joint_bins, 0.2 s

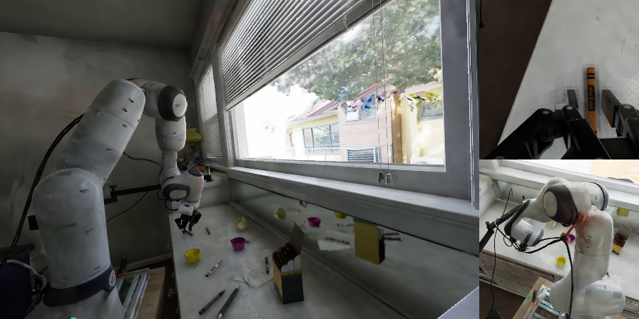R joints 23 30 39 -137 45 174 76, 220 492 21, -20 41 -89, 90 44 0, 32. Camera 267 -531 415, 25 97 -6, 96 -26 -9

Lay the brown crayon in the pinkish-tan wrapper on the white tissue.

128 128 128 128 128 128 128 92
